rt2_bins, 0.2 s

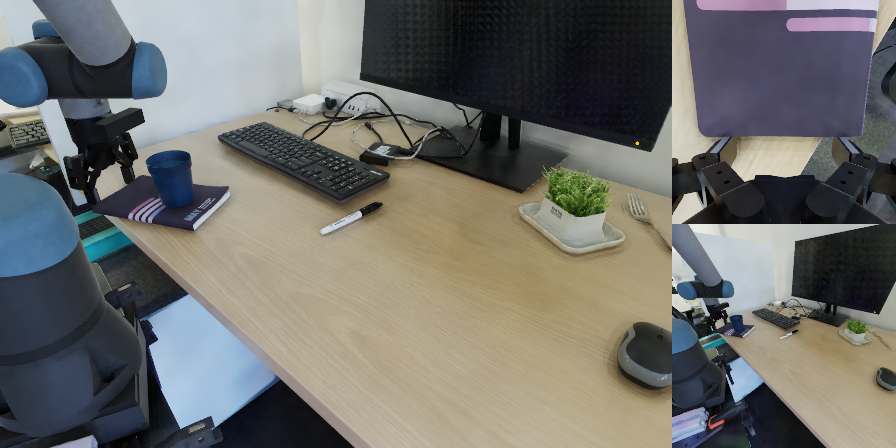R 35 438 12, -1 0 -100, -64 -76 1, 85. Camera 163 -413 407, 31 78 -54, 93 -38 -2

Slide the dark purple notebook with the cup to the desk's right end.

0 136 123 128 127 128 122 1
